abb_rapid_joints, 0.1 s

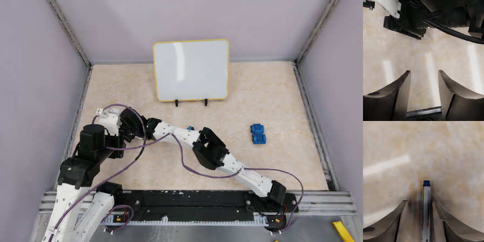R joints 62 160 141 -16 -6 -6, 307 321 19, 27 78 -56, 94 -33 0, 36. L joints -13 31 46 -56 -2 -2, 176 275 189, 75 -13 -65, -17 -98 0, 36. Camera -168 8 960, 49 4 -87, 1 -100 -4
T_ROB_R: MoveAbsJ [62.0,160.2,140.7,-15.6,-5.8,-5.6], vmax, fine, tool0;
T_ROB_R: g_MoveTo 35.8;
T_ROB_L: MoveAbsJ [-12.7,30.7,46.3,-56.1,-2.1,-1.6], vmax, fine, tool0;
T_ROB_L: g_MoveTo 35.6;

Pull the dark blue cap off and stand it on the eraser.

T_ROB_R: MoveAbsJ [61.7,157.5,137.6,-15.4,-5.9,-5.4], vmax, fine, tool0;
T_ROB_L: MoveAbsJ [-13.0,30.7,46.4,-56.5,-2.5,-1.7], vmax, fine, tool0;
T_ROB_L: g_MoveTo 36.3;
